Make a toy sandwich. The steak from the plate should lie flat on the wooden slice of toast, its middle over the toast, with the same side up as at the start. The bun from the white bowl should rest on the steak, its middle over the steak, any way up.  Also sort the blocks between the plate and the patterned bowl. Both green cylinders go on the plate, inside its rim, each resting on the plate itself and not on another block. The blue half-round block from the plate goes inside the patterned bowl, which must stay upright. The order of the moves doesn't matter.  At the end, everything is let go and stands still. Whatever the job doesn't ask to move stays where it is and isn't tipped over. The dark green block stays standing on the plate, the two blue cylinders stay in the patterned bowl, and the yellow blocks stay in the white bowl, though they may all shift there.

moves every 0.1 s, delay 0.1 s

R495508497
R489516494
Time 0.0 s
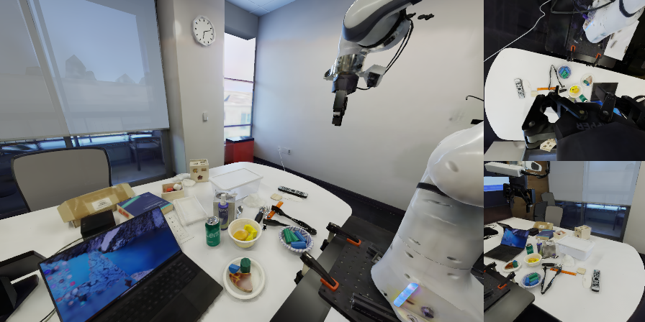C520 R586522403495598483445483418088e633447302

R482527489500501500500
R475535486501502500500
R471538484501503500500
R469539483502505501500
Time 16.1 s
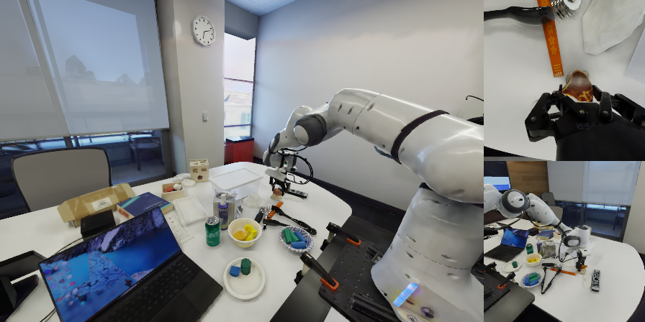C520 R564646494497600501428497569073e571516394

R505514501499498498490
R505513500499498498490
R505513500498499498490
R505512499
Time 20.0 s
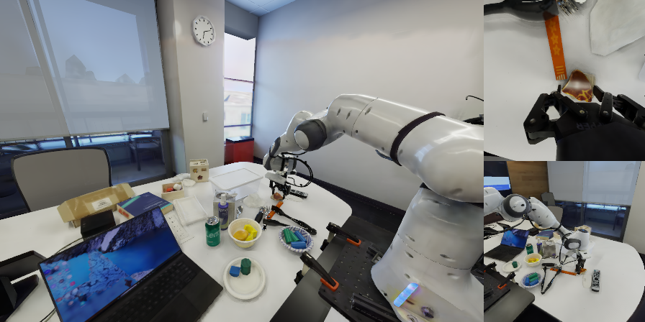C520 R565652492498600498427500569083e572520395

R500504505
R499502504
R499500503
R500499502
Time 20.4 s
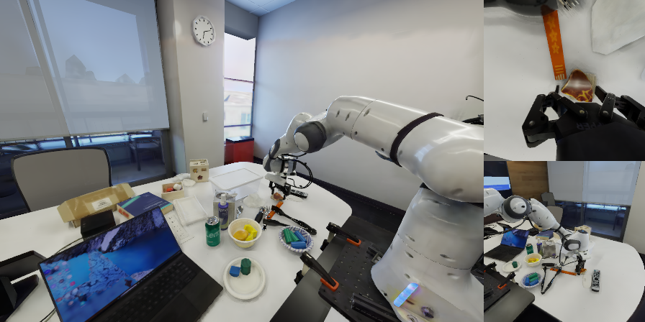C520 R565653493499600500427499568087e572522395

R501499501
R502499500
hold
R502490496
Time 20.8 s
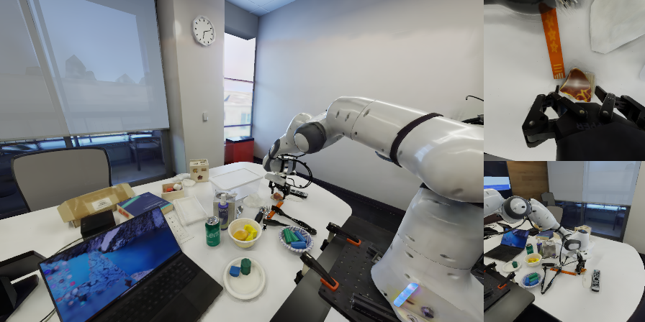C520 R565653494499600500427499568087e572522395

R501481492
R500472489
R499465486
R498464471499499501460
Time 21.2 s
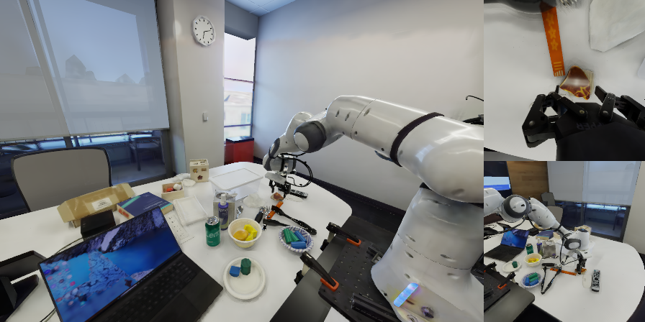C520 R566650495500600501426499568087e571520394

R497467456499497501460
R497473450498496501460
R495478441498492500469
R493481436499488500479
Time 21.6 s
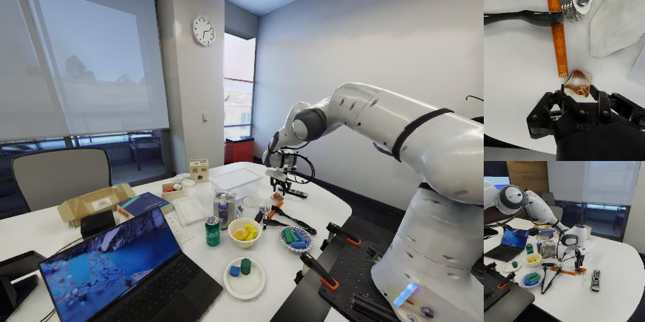C520 R565643488502600502424500565056e567508391

R493483438499487500488
R492485435500486500500
R492485433500485500500
R493485434500485501500
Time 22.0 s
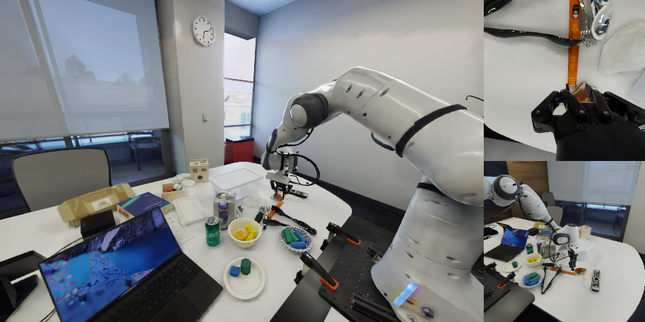C520 R564642477504600503416502555044e563500387

R494485433500485501500
R494484433500484501500
R494483435500484501500
R494483434500484500500
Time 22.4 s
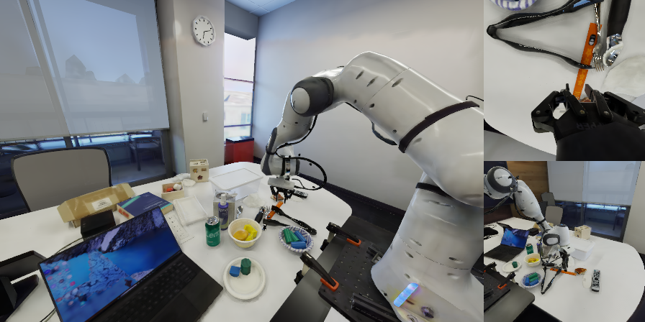C520 R563641460506600505408503540044e561490381

R493482434500484500500
R494483436501484500500
R494483436501484500500
R495483436501483500500
